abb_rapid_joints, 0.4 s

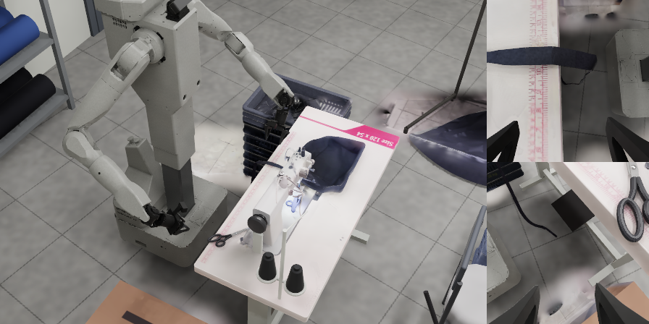R joints 29 -47 -8 86 -11 2 55, 371 -473 56, 40 59 -70, 83 -57 0, 47. L joints 13 43 -36 -90 -7 12 66, 483 179 82, -2 -57 -82, -100 3 0, 72. Torso joints -170. Base. Camera 1391 -1818 2166, -33 61 -72, 88 48 0
T_ROB_R: MoveAbsJ [28.8,-46.9,-8.5,85.9,-11.1,2.2,55.1], vmax, fine, tool0;
T_ROB_R: g_MoveTo 47.0;
T_ROB_L: MoveAbsJ [12.8,42.9,-35.9,-90.1,-7.3,12.2,65.6], vmax, fine, tool0;
T_ROB_L: g_MoveTo 71.6;
Set_torso [-170.0];
Set_base [0.0,0.0,0.0];

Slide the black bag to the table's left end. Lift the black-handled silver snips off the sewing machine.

T_ROB_R: g_MoveTo 46.4;
T_ROB_L: g_MoveTo 71.0;
Set_base [19.5,2.9,0.0];
